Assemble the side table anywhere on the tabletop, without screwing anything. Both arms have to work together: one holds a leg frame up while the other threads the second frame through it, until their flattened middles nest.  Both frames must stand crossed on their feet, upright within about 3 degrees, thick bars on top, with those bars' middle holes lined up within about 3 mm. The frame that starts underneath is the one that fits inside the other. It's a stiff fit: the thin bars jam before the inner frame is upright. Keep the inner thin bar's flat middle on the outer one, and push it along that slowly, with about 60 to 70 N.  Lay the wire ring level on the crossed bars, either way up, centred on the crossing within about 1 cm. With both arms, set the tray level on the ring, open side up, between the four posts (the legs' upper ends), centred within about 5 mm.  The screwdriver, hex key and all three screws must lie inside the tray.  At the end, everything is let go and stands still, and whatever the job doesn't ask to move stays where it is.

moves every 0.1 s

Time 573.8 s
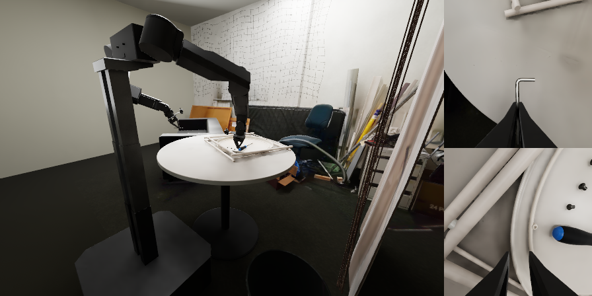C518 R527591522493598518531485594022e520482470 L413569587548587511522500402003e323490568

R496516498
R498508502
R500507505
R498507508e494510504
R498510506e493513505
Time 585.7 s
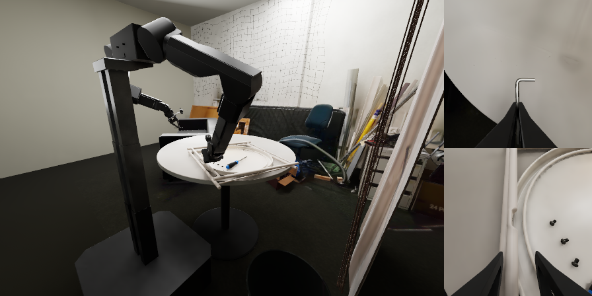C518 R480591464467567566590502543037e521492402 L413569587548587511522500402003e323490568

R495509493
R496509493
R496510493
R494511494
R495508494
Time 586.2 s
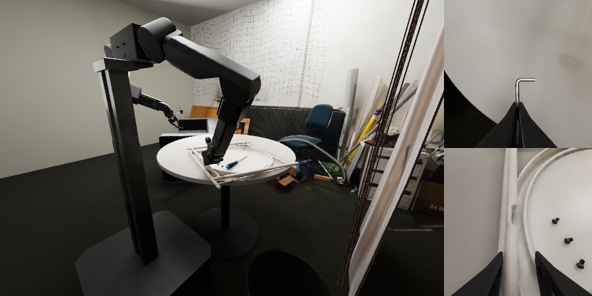C518 R480593464467567567590502543037e521494403 L413569587548587511522500402003e323490568

R496505493
R496504493
R496503493
R496503493
R495503493
R497503494
R498502496
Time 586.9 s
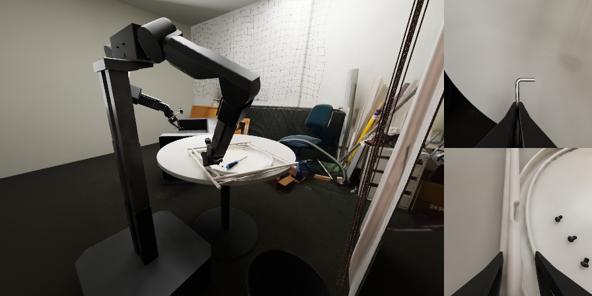C518 R479594464466567566590503543037e521495403 L413569587548587511522500402003e323490568

R499501497
R499501498
R499500498
hold
hold
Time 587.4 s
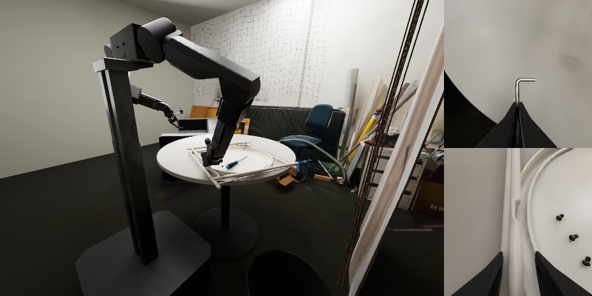C518 R479595463466567566590503543037e520495403 L413569587548587511522500402003e323490568

R500500499500499500463
R500500500500499500463
R501500500500500500476
R502500501500500499485
R502500501500500499485
R502499501500500499485
R502499501
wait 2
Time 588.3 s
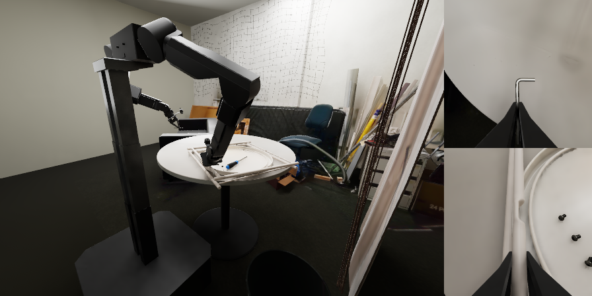C518 R478595463465567565590503544016e520495403 L413569587548587511522500402003e323490568

hold
R500489501497500500490
R500477502495500500490
R501456505492500502490
R498438510491501504490
R496427520493502505490
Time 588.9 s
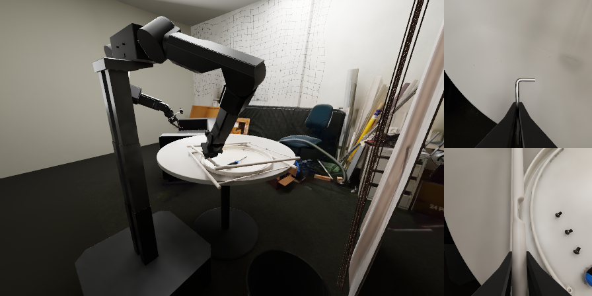C518 R479585461466578553590510543016e523485400 L413569587548587511522500402003e323490568

R495425525494502505490
R492427532496503506490
R490428537497505507490
R485432544499506508490
R483435547500507509490
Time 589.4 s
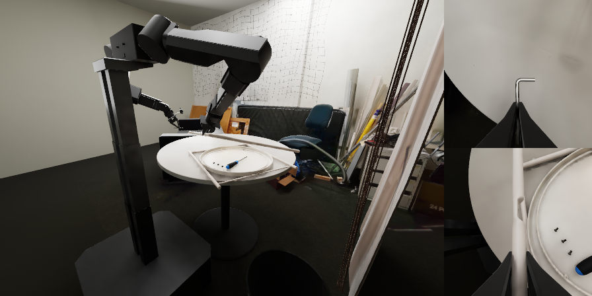C518 R475554473461582541591530528016e526471398 L413569587548587511522500402003e323490568

R480440551501508510490
R476441556503507511490
R475443557504507511490
R478444556504508510490
R481445557504508511490
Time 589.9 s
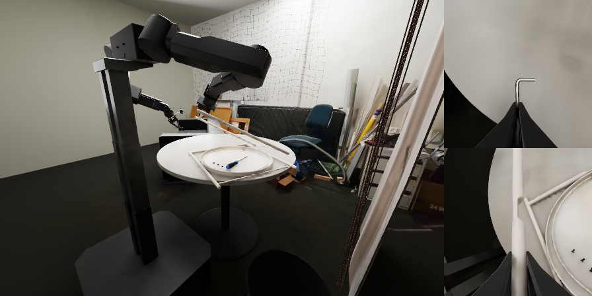C518 R469532497456577546588548505016e530474412 L413569587548587511522500402003e323490568

R484445557504509511490
R489446557504510510490
R492446557505510510490
R501446557505512511490
R507446559505513511490
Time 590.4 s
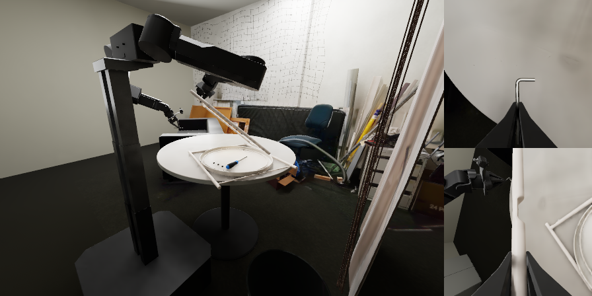C518 R465512521452569554576564485016e531476432 L413569587548587511522500402003e323490568

R514446558506514511490e494516535
R519446557506515511490e491521534
R525447554507516514490
R527451547506515515490
R535453541506516514490e490517522
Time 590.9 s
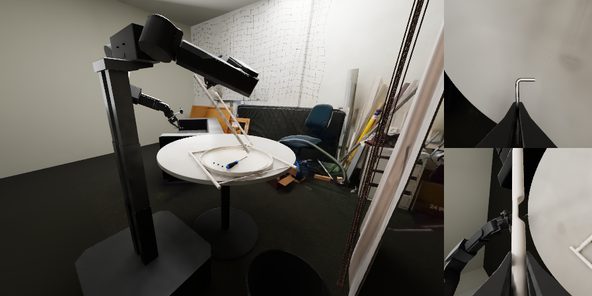C518 R476492543456558568556578470016e528483445 L413569587548587511522500402003e323490568

R540454537506516514490e488520523
R544456531508517516490
R547461522507516516490
R553464513508515516490
R556467507508514516490e490520505
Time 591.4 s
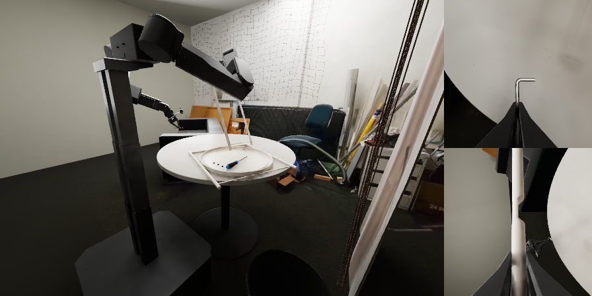C518 R499476554464542583527590466016e524489450 L413569587548587511522500402003e323491568

R560470497509513517490e489524501
R560473492510513518490
R558474482509509516490 L514502487500502500497
R558472477508507515490e499506492 L528504474500504500497
R559470467508508512490e500504490 L548504455498508498497
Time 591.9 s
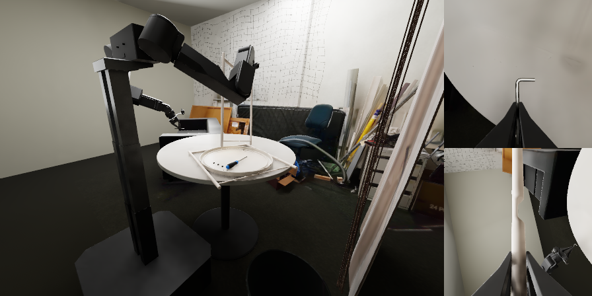C518 R526466548469524592497596474016e522496446 L418570584546588512521502402003e326494568

R557469464509510509490 L558504444498510497497
R544477453507509504490 L559503445499510498497
R543480442505511500490 L556504446498509498497
R538484436505511498490e499510465 L556503448499509498497
R532484437505509497490e496511468 L554504448499509498497
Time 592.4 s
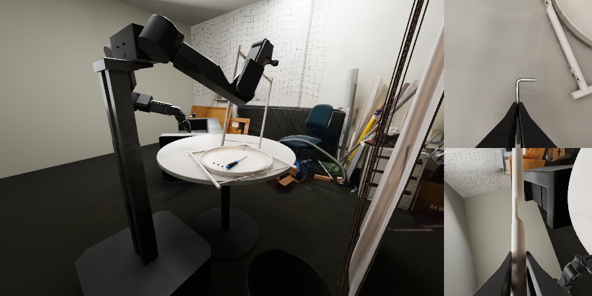C518 R548464525483519597485596478016e522499432 L444573560548587504507501400003e346510566

R530481441507510496490 L555504448499509498497
R528482438505509495490 L553506451499508499497e555521493
R535483434505512495490 L551508453499508500497e557517492
R532483435505511495490 L550509455500508501497
R529484438505510495490 L550509455500507501497
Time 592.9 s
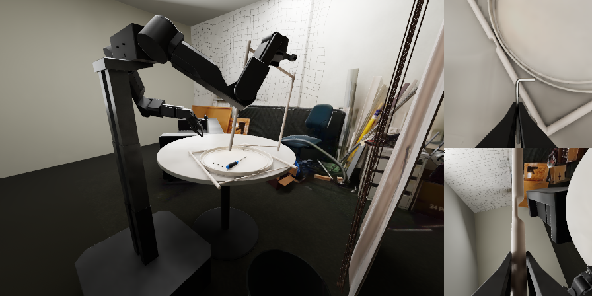C518 R562462500498516599484597484016e520501417 L466575538550587497494500400003e369520562

R530486438504510496490e494497467 L550510453500508501497
R534487436504510497490e494495469 L550510455501508501497
R537487437504512497490 L550511457501507501497
R535487436503511497490 L547523459501506501497
R536488435502512496490 L543534463501505501497
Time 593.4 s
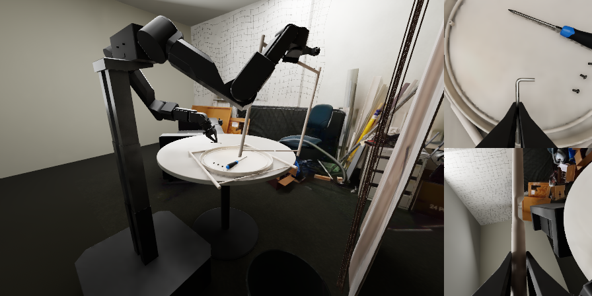C518 R578462470515513598485598489016e517500401 L493580512550586489480499402003e398524549

R530487443503510497490 L526550476501502503497
R525488452503509497490 L514558490502500503497
R512488473502505497490 L503551500502499504497e520500481
R504488486502502498490 L496544502502499505497e515500486
R500487493502501497490 L497522498
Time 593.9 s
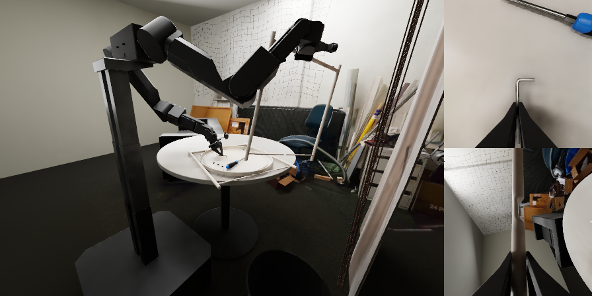C518 R586462457523512597484598491016e515497394 L500599508549587490479501402003e410525539

R500487493502501496490 L500508497
R500486493502501496490e500495494 L500502496
R500487493502501497490e500495494 L500501496
R499489494 L500501496
R499492496 L500501496
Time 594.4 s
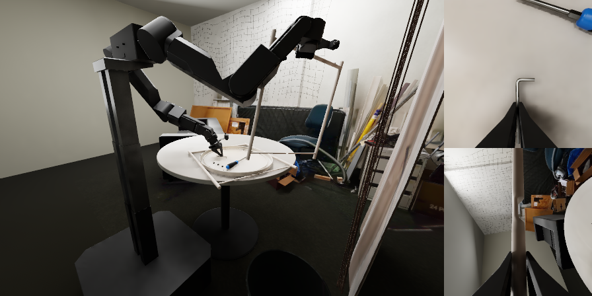C518 R586460456524511596485599493016e515496393 L500600508549587490479501402003e411525538

R499495500 L500501496
R499496500 L500501498
R498496500 L499502499
R499497500 L499502500
R499497500
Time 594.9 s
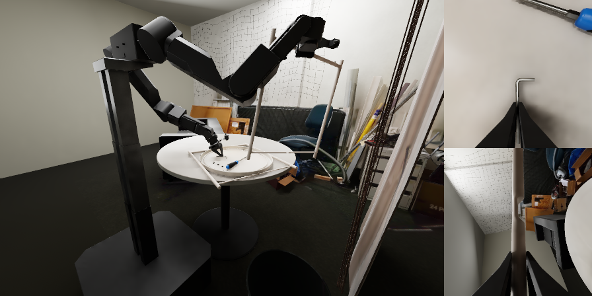C518 R586459456524510597486599493016e515496392 L500600508549587490479501402003e411525538

hold
hold
L499500499499500500519
L499500499499500500519
L500500500500499500516
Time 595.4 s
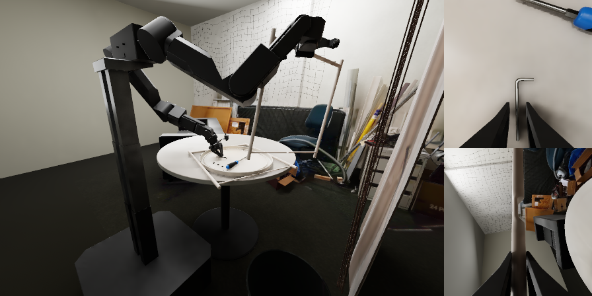C518 R586459456524510597486599493016e515496392 L500600507548587490478501402019e411525538

hold
hold
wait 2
L501484500500500500511
L500470500500500500511
L496459513499493494507
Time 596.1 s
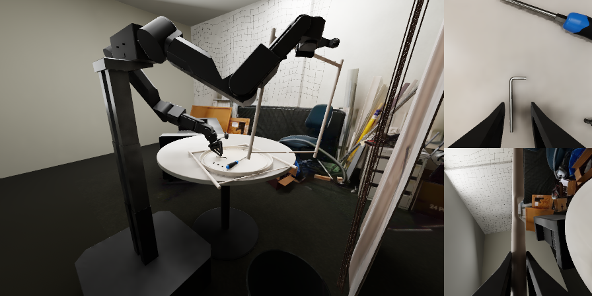C518 R586459456524510597486599493016e515496392 L500595506548587491481500402030e409526539

L488461534500483491500
L476480550501477489500
L470497546501475489500
L468504545500474490500
L471501548500474489500
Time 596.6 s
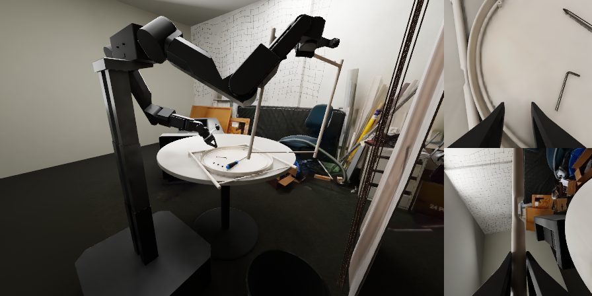C518 R586459456524510597486599493016e515496392 L489589528562577516523502403031e390532542

L476499546501477491500
L478500540502481493500
L488498522501490496500
L494498510501497499500
L498496507
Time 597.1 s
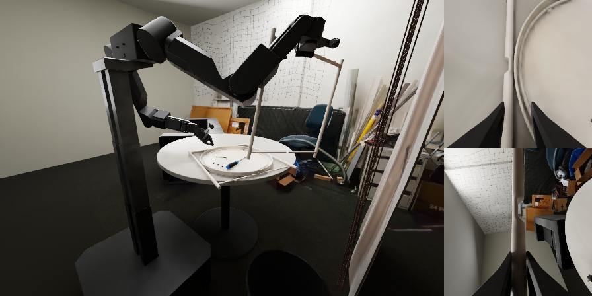C518 R586459456524510597486599493016e515496392 L483590538563572530543500410031e382536540

L499497507
L498497507
L498497507
L498498506
L499498505
L500499502e501497505
hold
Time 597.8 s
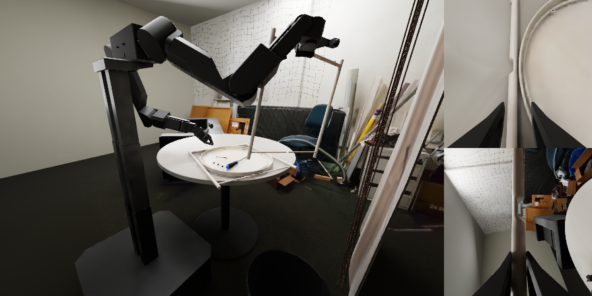C518 R586459456524510597486599493016e515496392 L482589540563571531544500410031e381535540

hold
hold
hold
hold
hold
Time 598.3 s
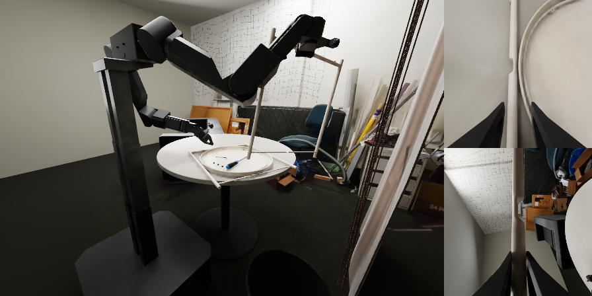C518 R586459456524510597486599493016e515496392 L482589540563571531543501410031e382535541

hold
hold
hold
L497509502500500500495
L494517505499499500495
L491518505
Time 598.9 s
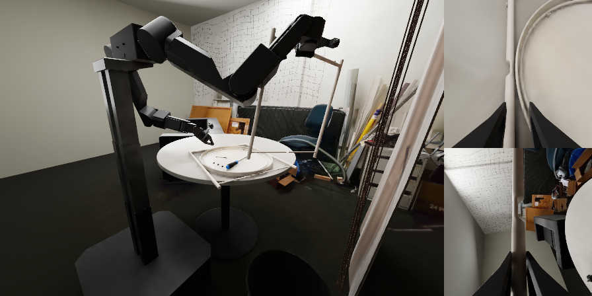C518 R586459456524510597486599493016e515496392 L483590540565570530542499409026e382535541

L490521507500498503500
L491521505
L490523505499498502500
L492519502499498502500
L494516501
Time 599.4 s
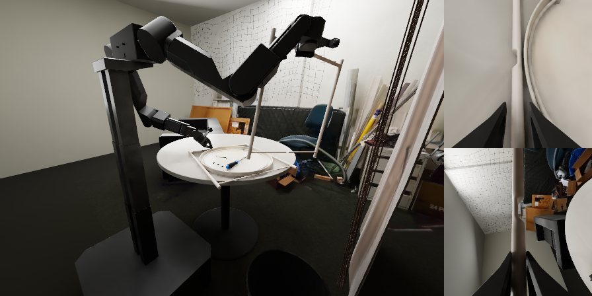C518 R586459456524510597486599493016e515496392 L481596542564570531543501410026e381535540

L496514500
L497514499
L498511496
L498511496
L499511496
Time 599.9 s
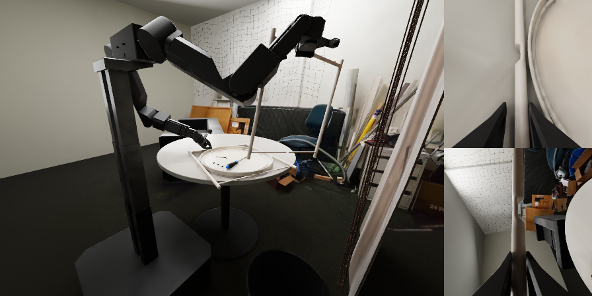C518 R586459456524510597486599493016e515496392 L481599543564570531543501410026e381536540

L498512496
L498510496
L498507496
L499506496
L499505496
L499505496
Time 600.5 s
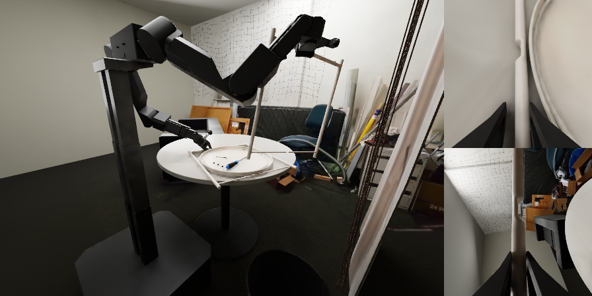C518 R586459456524510597486599493016e515496392 L480601543564571531543501410026e382536539

L499505496
L499504496
L499502498
L499502499
hold
L499502499
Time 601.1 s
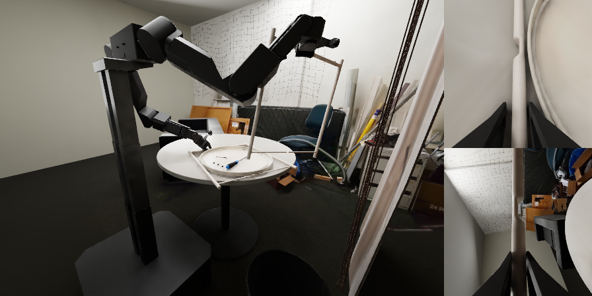C518 R586459456524510597486599493016e515496392 L480602542563571531544500410026e382536538

hold
hold
L499501499500500500474
L499501499500500500474
L498501500500500501485
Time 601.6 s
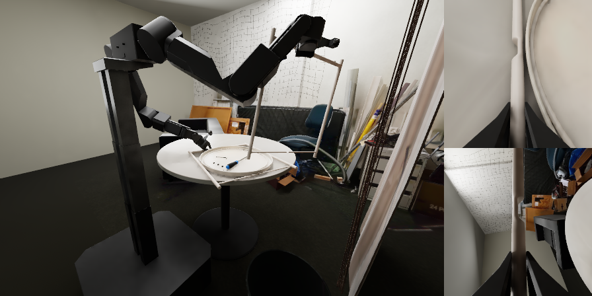C518 R586459456524510597486599493016e515496392 L481602542564571531544500410015e382536538

L499501500500500501485
L499501500500500501485
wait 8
L499490501500500503490
L499478501500500506490
L505456503502501507490
L511437507504503507490
L523420512507504504490
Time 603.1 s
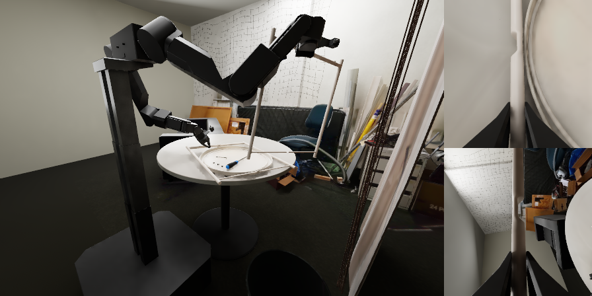C518 R586459456524510597486599493016e515496392 L478591540547583531545508411016e386533543

L527416512508504503490
L531419512508506503490
L536421515508507503490
L540424522510508502490
L544427523511510500490
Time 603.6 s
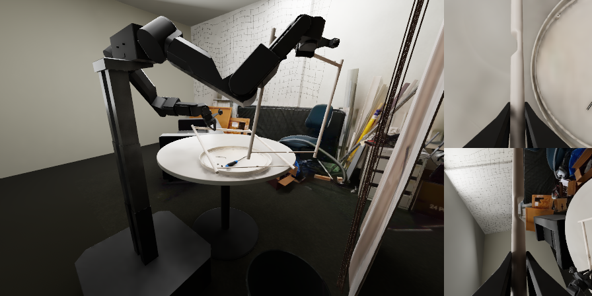C518 R586459456524510597486599493016e515496392 L487565546536586535536522409015e400518556

L545433527512511499490e536446526
L544437530512511499490e533443524
L543438535514512500490
L541440536514511500490
L540442538514510500490
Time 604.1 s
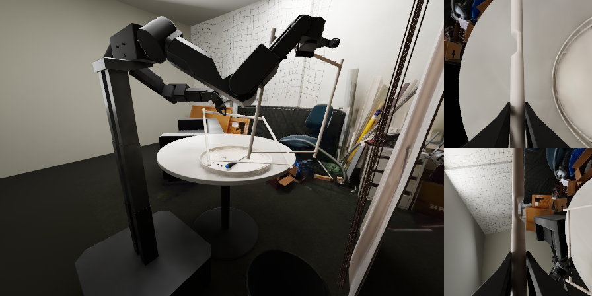C518 R586459456524510597486599493016e515496392 L508538560542581542513540409015e415493565

L539442538514510500490
L538439538514510500490
L535439539515510500490
L532435537517509499490
L530432533518509499490
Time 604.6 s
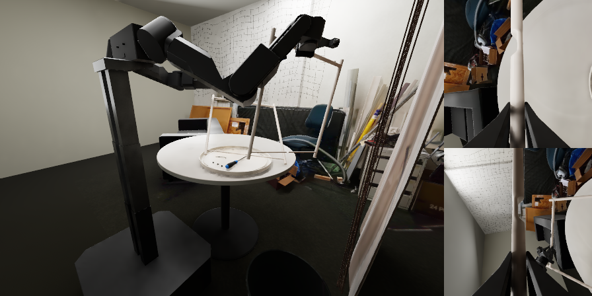C518 R586459456524510597486599493016e515496392 L524515575548572549493559420015e424472567

L523429524519510499490e511444499
L516426519521509499490e506445500
L505427509522507499490
L497430502523505499490
L493437491522507499490
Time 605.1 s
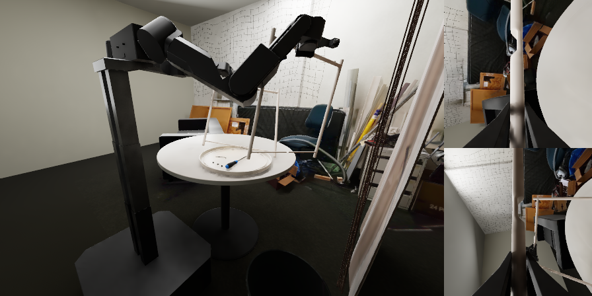C518 R586459456524510597486599493016e515496392 L528488580553555565484581444015e426452567

L490441488523508499490
L487448487523508499490
L485453486522507499490
L481459483522507500490
L479462481522507500490
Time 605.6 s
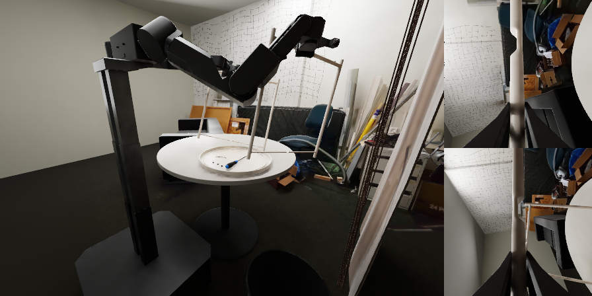C518 R586459456524510597486599493016e515496392 L522471573559531575478595478016e421441569

L465461492519507499490
L452461503515507498490e454465519
L440466519509506496490e437470527
L439469525505505495490
L440476526501505494490
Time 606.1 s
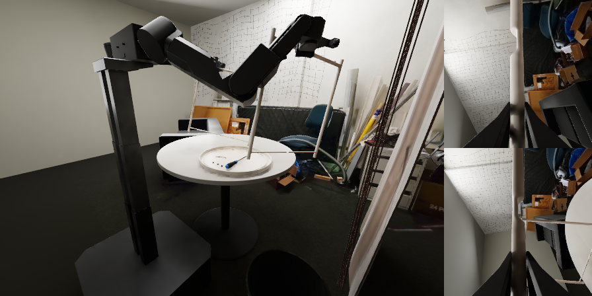C518 R586459456524510597486599493016e515496392 L501463579564520574478597493015e402433578

L440480524499506495490
L440478523499506494490
L439475526500505493490
L440474526500504493490
L439474526500504493490
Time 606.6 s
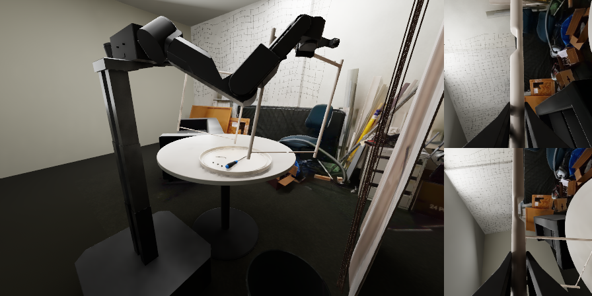C518 R586459456524510597486599493016e515496392 L474462593571522567481597489015e367434585

L440474525500504492490
L439473526500503492490
L439473527500503492490
L440471527500503492490
L440471528501503492490
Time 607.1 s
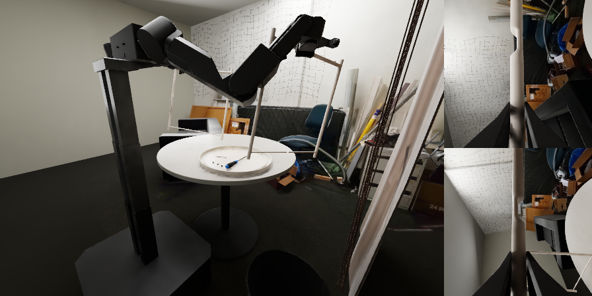C518 R586459456524510597486599493016e515496392 L443461608579522558485597483015e329438577

L440471529501502492490
L438472534501500492490
L436472537501500492490
L436475536501500492490
L435479535501499492490
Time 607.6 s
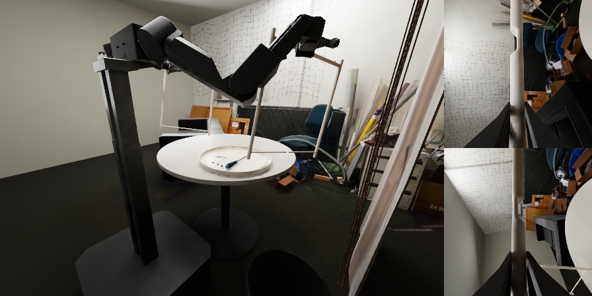C518 R586459456524510597486599493016e515496392 L416459621584520550489597479015e307443563

L436488531502498494490
L436496528502497495490
L447500520502497496490
L458506514502497497490
L479502505
